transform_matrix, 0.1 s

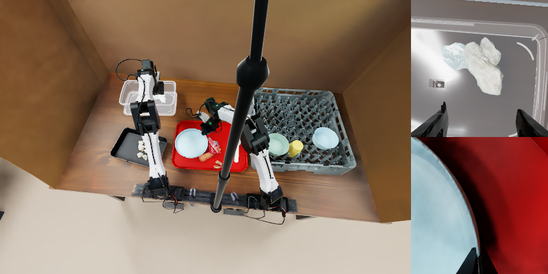R 353 91 25, -12 41 -90, 70 -60 -37, 3. L 549 381 116, 38 4 -92, 15 -99 2, 53. Camera -178 43 992, 47 3 -88, 9 -100 1
right matrix: 0.700 0.704 -0.124 0.353 0.681 -0.604 0.415 0.091 0.217 -0.375 -0.901 0.025; gripper: 0.003
left matrix: 0.911 0.148 0.384 0.549 0.144 -0.989 0.039 0.381 0.386 0.020 -0.922 0.116; gripper: 0.053

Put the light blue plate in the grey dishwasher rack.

right matrix: 0.699 0.707 -0.109 0.354 0.677 -0.604 0.421 0.086 0.232 -0.368 -0.900 0.076; gripper: 0.000
left matrix: 0.893 0.174 0.414 0.528 0.161 -0.985 0.066 0.348 0.420 0.008 -0.908 0.168; gripper: 0.065
